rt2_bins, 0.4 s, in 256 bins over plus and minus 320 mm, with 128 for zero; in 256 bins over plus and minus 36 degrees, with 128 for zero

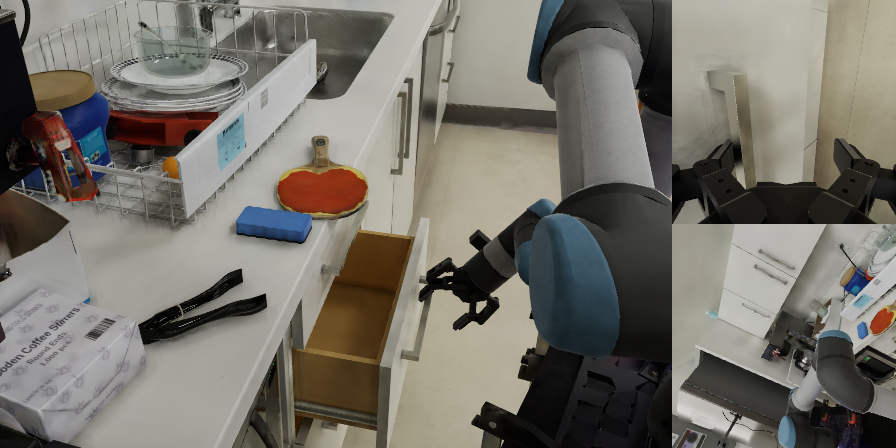R 451 -431 -304, 55 30 -78, -75 -22 -62, 85. Camera 111 563 556, 42 -73 -54, -87 -50 0

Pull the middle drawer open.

0 120 126 128 128 128 128 0
